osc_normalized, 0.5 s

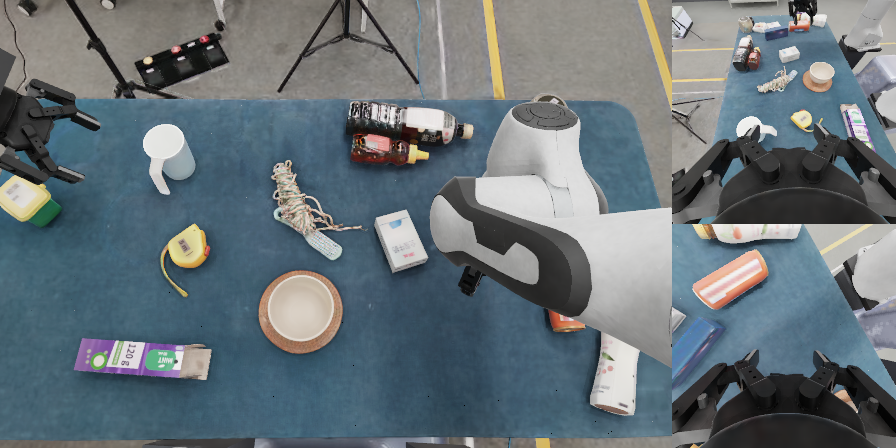R 370 -239 116, -29 -6 -96, -80 56 21, 85. L 494 395 247, -2 -64 -77, -100 2 1, 84. Camera 160 0 844, 36 1 -93, 5 -100 1

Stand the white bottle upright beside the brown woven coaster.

[-0.002, -0.333, 0.012, -0.056, -0.019, -0.366, -1.00, 0.000, 0.000, 0.000, 0.000, 0.000, 0.000, -1.00]
